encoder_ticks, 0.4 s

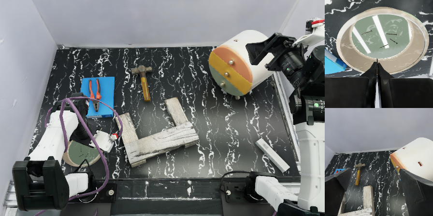R joints -5 59 77 -22 -19 20, 329 -260 441, 97 25 -5, 21 -92 -34, 91. L joints 2 70 47 -70 2 113, 182 336 87, -3 -4 -100, -94 34 1, 0. Camera -172 33 944, 50 0 -86, 1 -100 0
1997,2720,2924,1800,1836,2280,91,2068,2841,2586,1252,2072,3333,0

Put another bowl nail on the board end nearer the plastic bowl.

1997,2720,2924,1800,1836,2280,91,1903,2859,2607,1261,2073,3070,0
